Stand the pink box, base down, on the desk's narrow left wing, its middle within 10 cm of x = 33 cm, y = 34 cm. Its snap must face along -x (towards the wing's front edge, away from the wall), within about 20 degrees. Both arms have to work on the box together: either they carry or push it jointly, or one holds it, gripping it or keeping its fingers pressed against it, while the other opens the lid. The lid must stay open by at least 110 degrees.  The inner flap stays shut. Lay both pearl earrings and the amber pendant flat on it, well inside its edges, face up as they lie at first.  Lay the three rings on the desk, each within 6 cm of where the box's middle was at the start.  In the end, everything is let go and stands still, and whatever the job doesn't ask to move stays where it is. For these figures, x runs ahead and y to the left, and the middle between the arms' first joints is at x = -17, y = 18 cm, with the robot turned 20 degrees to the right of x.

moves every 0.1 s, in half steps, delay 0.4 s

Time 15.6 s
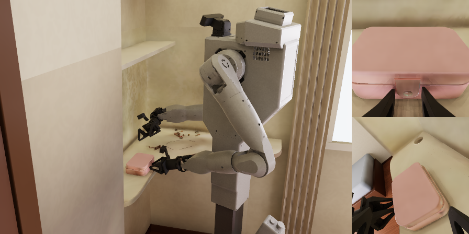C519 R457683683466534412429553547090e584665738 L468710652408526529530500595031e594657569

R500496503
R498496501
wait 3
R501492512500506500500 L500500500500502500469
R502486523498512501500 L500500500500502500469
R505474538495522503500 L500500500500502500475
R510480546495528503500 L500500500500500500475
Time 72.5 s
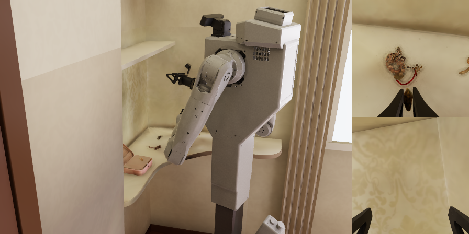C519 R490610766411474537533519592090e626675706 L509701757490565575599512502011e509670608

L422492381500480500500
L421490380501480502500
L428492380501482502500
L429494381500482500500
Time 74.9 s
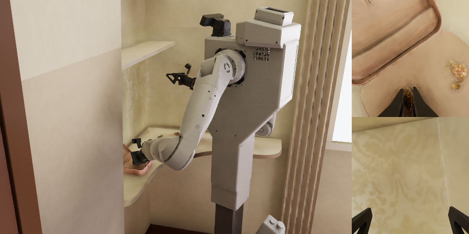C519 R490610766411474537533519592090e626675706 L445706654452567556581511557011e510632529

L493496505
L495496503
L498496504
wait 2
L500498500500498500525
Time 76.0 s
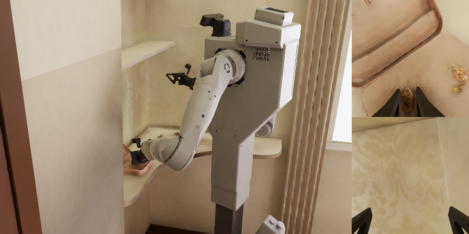C519 R490610766411474537533519592090e626675706 L445705654451567556581511557026e510632529

hold
L500496500
L500490500
L503468500
L504446502
L538456544500512500500
L573482583499524498500
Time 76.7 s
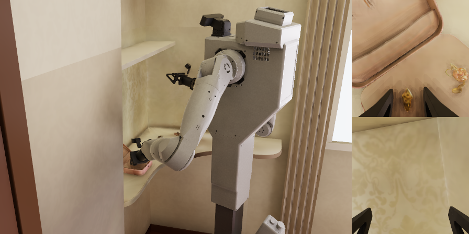C519 R490610766411474537533519592090e626675706 L445705655451567556581511557035e510632529

L591494612500530497500
L581484624503530500500
L570482622503530505500e498570570
L573484622504530502500e497568576
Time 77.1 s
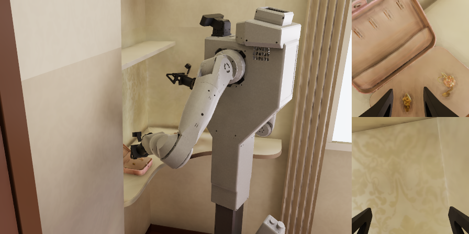C519 R490610766411474537533519592090e626675706 L445697656451567556582513556035e508630528

L580490622503528500500
L582492621502528499500
L572488620501528502500
L571488619501528502500
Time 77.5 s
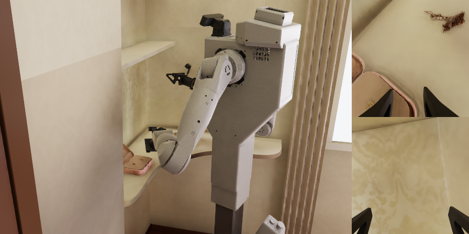C519 R490610766411474537533519592090e626675706 L467698681467568566593513533035e507643541

L572486620502528503500
L576490620503530500500
L576490620503530500500
L573490622501528502500
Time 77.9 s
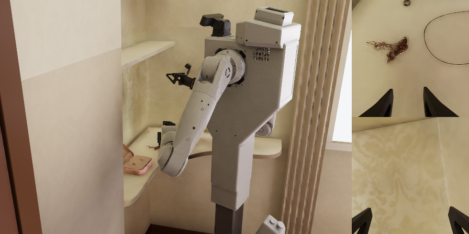C519 R490610766411474537533519592090e626675706 L486698703483569571599511512035e505654557

L576488623501528502500
L579488623501530502500
L579488623501530502500
L576488623501528502500
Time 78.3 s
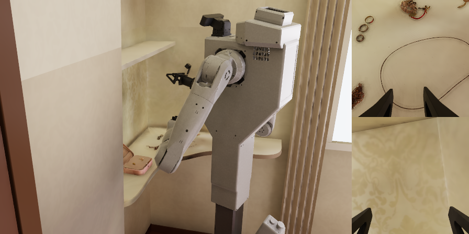C519 R490610766411474537533519592090e626675706 L503699725499569572599511491035e500661578

L579488623501530502500
L582492621501532502500
L560496597503520500500
L540500575504508502500
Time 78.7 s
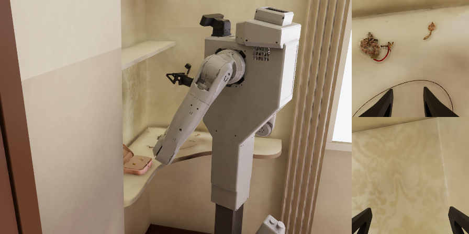C519 R490610766411474537533519592090e626675706 L520699748514570570595511470035e497664602

L534514552501506502500
L534534542498506501500e512494552
L521534530
L505526518
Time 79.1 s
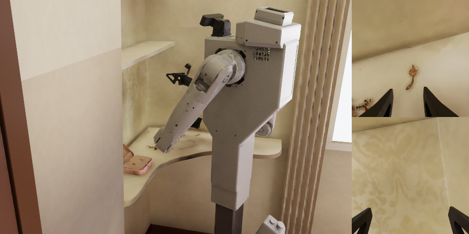C519 R490610766411474537533519592090e626675706 L535698769526569567588511454035e496662626

L496526508
L498532501
L499528498
L502520499
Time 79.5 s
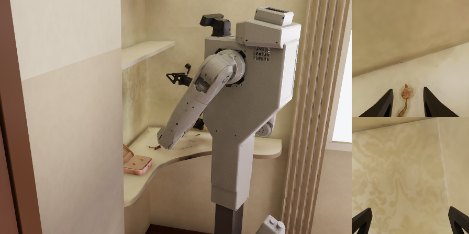C519 R490610766411474537533519592090e626675706 L541704775528570566586512451035e499662633

L503512498
L502508499
L502504499
L502504499
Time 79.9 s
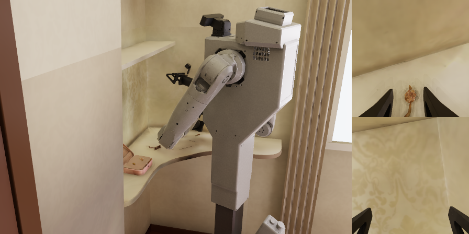C519 R490610766411474537533519592090e626675706 L540708776528569566587512451035e500662634

L502504499
L502504499
hold
hold
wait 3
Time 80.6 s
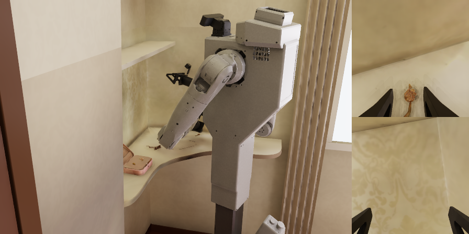C519 R490610766411474537533519592090e626675706 L539709776528569566587512452035e500662634

L501504502
L503510500
L503516500499502498500
L504522499
L503520500
L503514500
L503510500
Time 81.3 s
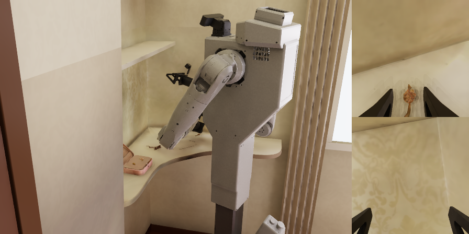C519 R490610766411474537533519592090e626675706 L540711776528569567587512451035e500663634

L502508499
L500504500
L502504499
hold
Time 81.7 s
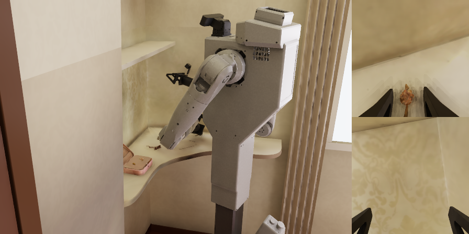C519 R490610766411474537533519592090e626675706 L540714776528570566586511451035e501663635

L500504497
L500504497
L500504497
L499504498
hold
L499502498498500501495
L500502500498500501495
L500500500500500500490
L497500500500500500490
L496500501498498501490
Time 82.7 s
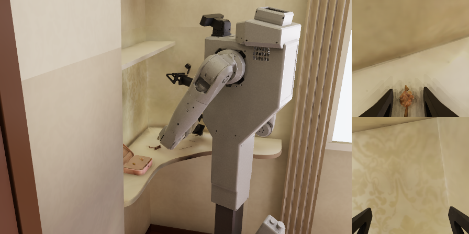C519 R490610766411474537533519592090e626675706 L540715776528569566586512451035e501663635

L495498503500498500490
L494498502501498502490
L500498500500500500492
L500498500500500500495
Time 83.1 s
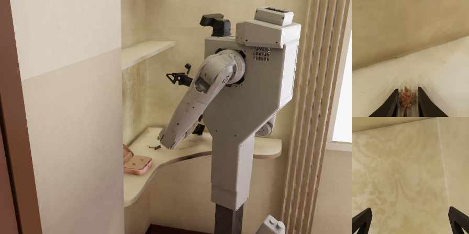C519 R490610766411474537533519592090e626675706 L541715776530569566586511450022e501663635

L501496502500500500495
L500498500500500500505
L500488500
L500478500
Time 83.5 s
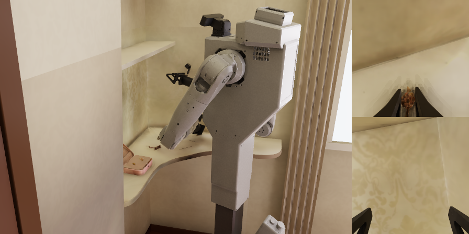C519 R490610766411474537533519592090e626675706 L541715776529570566586511451016e502663635

L478448472500496500500
L454420444502492499500
L422438413502480499500
L408472393500470500500
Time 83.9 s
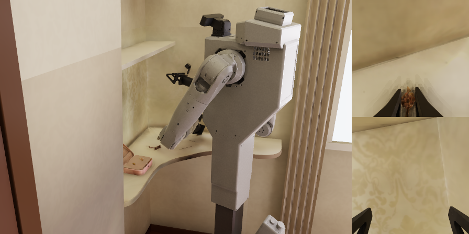C519 R490610766411474537533519592090e626675706 L541715776528570565586511451016e501663634

L416504376497468500500
L431512370495470496500
L427502378498470497500
L420496382499470498500
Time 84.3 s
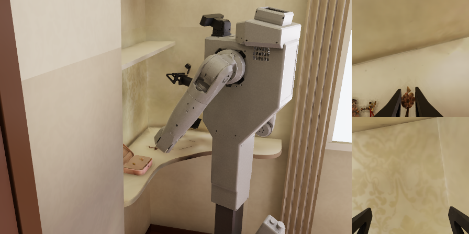C519 R490610766411474537533519592090e626675706 L529700767520568570591514461016e496663622

L423498383499470498500
L422500381498470497500
L426502381498470497500
L428500382499470498500
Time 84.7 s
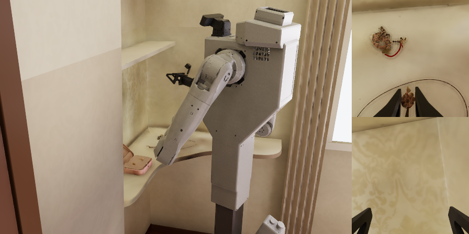C519 R490610766411474537533519592090e626675706 L514701746506570571597512480016e498665599

L429500384499470498500
L430500383498470497500e513458400
L429498384499470498500e510454405
L424496385499472498500
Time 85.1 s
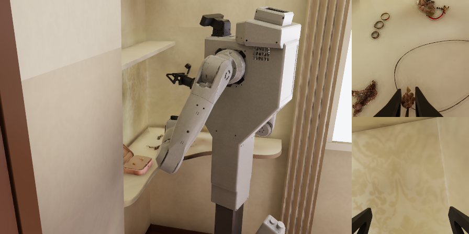C519 R490610766411474537533519592090e626675706 L493699721487569571599512506016e503661574

L420496385500470500500
L428500387498470497500
L431502387498470497500
L429502388499470498500
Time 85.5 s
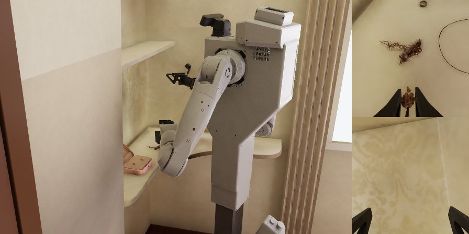C519 R490610766411474537533519592090e626675706 L476697699472570566595512528016e506654556

L442518406499478498500
L460534425499488498500
L476542451500494497500
L479542463499494498500
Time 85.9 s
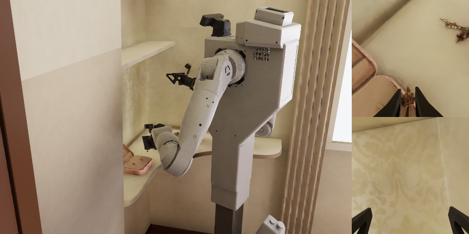C519 R490610766411474537533519592090e626675706 L458695677458570558586512549016e509645541

L491528484
L500518497
L502510503
L503506505
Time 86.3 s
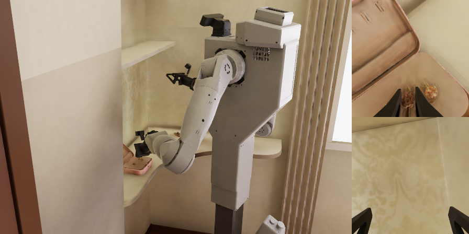C519 R490610766411474537533519592090e626675706 L449701663452570553581513557016e511639534

L500502503
L501498504
L502496506
L502496506
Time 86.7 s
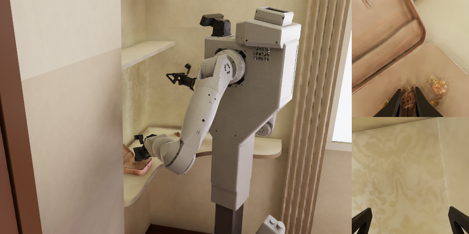C519 R490610766411474537533519592090e626675706 L448704661452570553581512558016e511639534

L501498504
hold
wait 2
L500500500500500500514
L500500500500500500509
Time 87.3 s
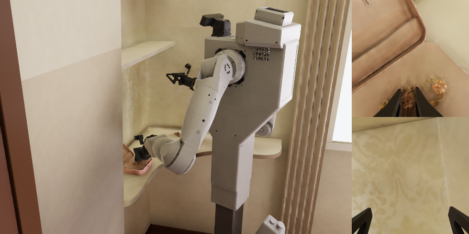C519 R490610766411474537533519592090e626675706 L448705661452570553581512558016e512639534

L500500500500500500505
hold
hold
hold
L500496500
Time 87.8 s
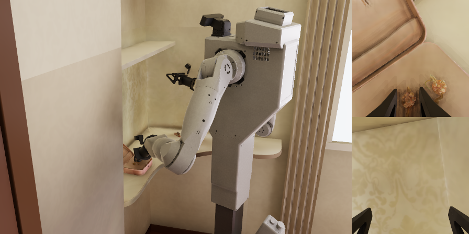C519 R490610766411474537533519592090e626675706 L448705661452570553581512558026e512639534

L500492500
L500472500
L500454500
L520430491
L543422475
L571422465
L581426463
L568448467
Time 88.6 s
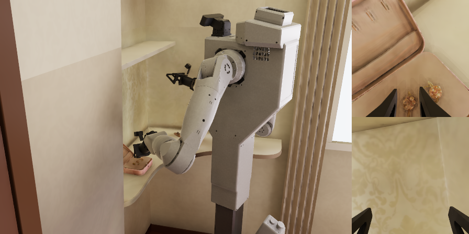C519 R490610766411474537533519592090e626675706 L448700662452569554581511558026e511638534

L552464476
L530486487
L511500495
L499504496
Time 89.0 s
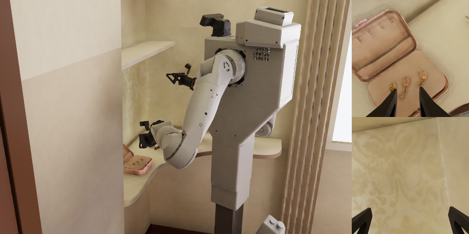C519 R490610766411474537533519592090e626675706 L458682657451569554580512558026e512628525

hold
L499502496
hold
hold
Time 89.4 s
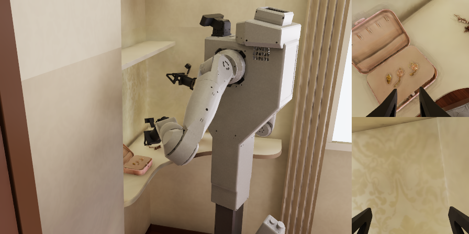C519 R490610766411474537533519592090e626675706 L463678655452569554581512557026e513623521

hold
hold
hold
hold
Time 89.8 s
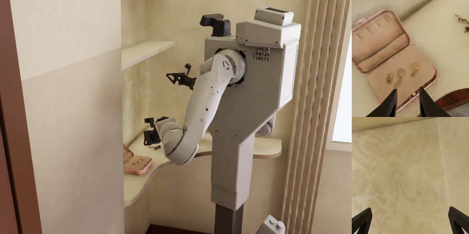C519 R490610766411474537533519592090e626675706 L463678655452569554581512557026e513623521

hold
hold
hold
hold
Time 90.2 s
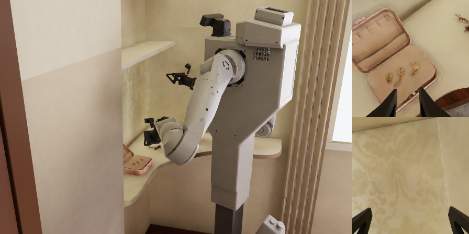C519 R490610766411474537533519592090e626675706 L463678655452569554581512557026e513623521

hold
hold
hold
hold
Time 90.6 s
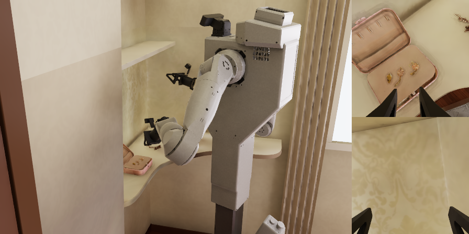C519 R490610766411474537533519592090e626675706 L463678655452569554581512557026e513623521

done
